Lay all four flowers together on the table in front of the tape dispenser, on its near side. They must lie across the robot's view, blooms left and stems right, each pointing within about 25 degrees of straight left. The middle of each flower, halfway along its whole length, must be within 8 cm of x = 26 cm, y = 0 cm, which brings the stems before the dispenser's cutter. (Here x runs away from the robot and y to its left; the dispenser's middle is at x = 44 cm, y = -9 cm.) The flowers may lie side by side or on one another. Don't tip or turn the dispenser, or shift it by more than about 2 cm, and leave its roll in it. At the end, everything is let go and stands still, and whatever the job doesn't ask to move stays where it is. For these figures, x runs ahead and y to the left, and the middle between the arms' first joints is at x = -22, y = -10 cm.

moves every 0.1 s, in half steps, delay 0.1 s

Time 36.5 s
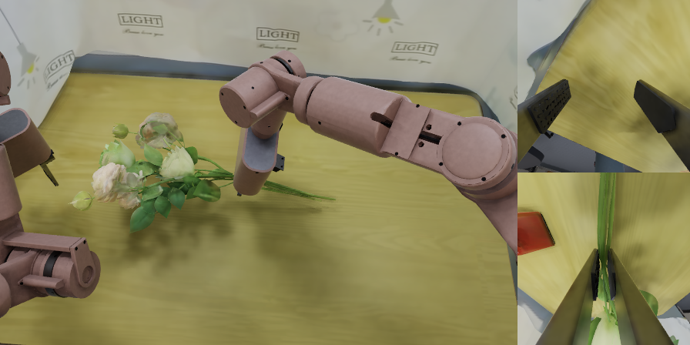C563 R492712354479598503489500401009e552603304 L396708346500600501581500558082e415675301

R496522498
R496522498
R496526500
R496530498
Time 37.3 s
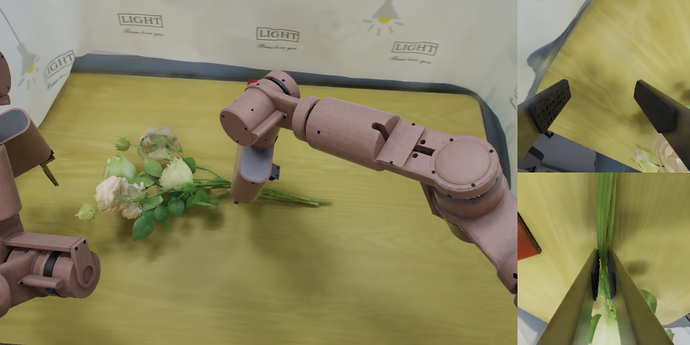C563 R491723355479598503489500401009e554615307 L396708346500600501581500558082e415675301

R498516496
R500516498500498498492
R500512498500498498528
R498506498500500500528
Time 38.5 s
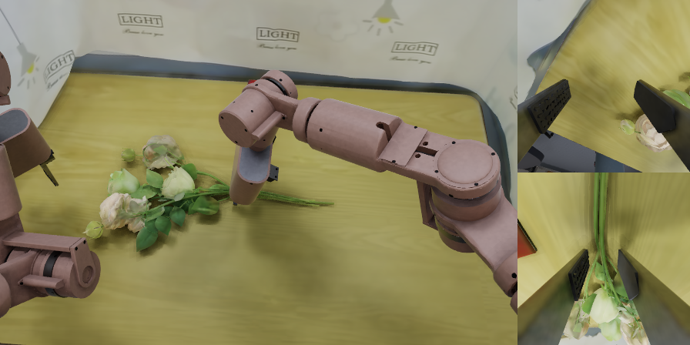C563 R490717353479598502489499401035e557612307 L396708346500600501581500558082e415675301

R530392498
R540392497e544392494
R528434502e521426492
R511474507
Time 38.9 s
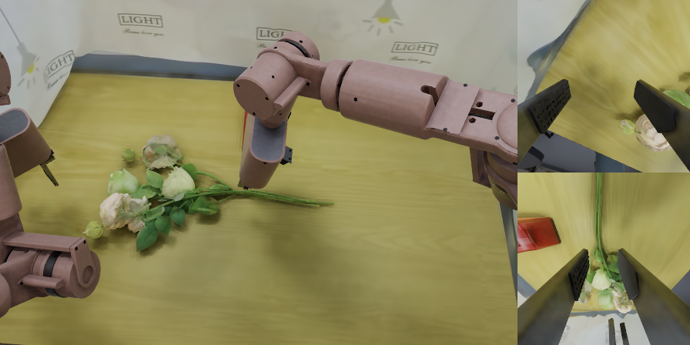C563 R497698352479598502489500401035e564598308 L396708346500600501581500558082e415675301

R500496502
hold
hold
hold
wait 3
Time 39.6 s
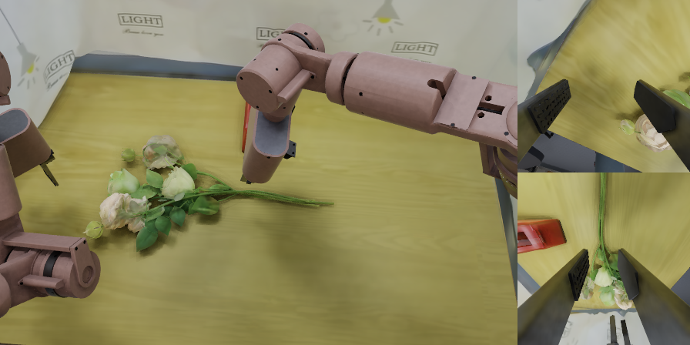C563 R497698353479598502489500401035e564595307 L396708346500600501581500558082e415675301

hold
hold
hold
hold
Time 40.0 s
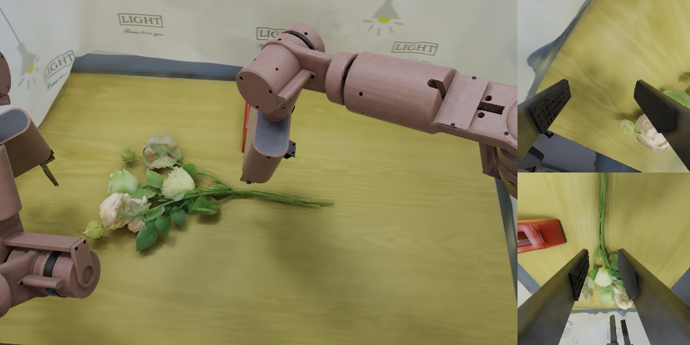C563 R496698353479598502489500401035e564595307 L396708346500600501581500558082e415675301

hold
hold
hold
hold
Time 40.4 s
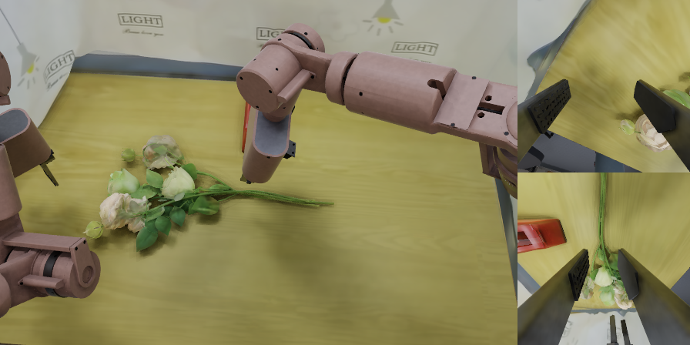C563 R496698353479598502489500401035e564595307 L396708346500600501581500558082e415675301

done
